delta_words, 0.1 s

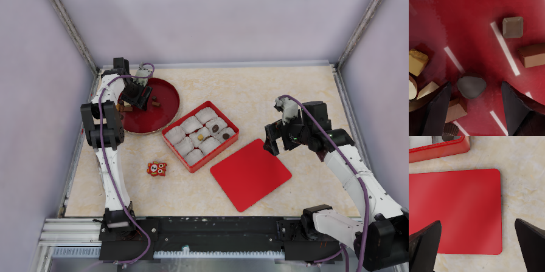R 216 792 422, -46 71 54, 84 14 53, 88. L -318 938 688, 21 92 35, 86 0 -51, 62. Camera 959, -3 87 49, 100 3 0

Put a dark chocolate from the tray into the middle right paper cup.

R right 0 tipaway 0 open 1 L left 4 down 5 away 1 tipnear 1 ccw 1 tipright 1 close 39
